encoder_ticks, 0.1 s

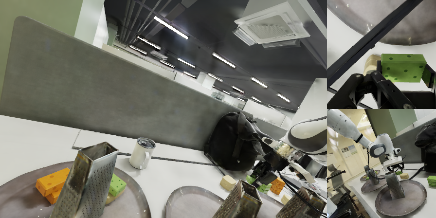R joints -50 35 29 -119 -4 155 -64, 584 -181 98, 18 18 -97, -66 75 2, 61. Camera 312 513 346, 88 -45 -16, -37 -86 36
1484,2446,2378,689,2003,3816,1319,61

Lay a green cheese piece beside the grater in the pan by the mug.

1478,2398,2403,619,1985,3826,1290,20
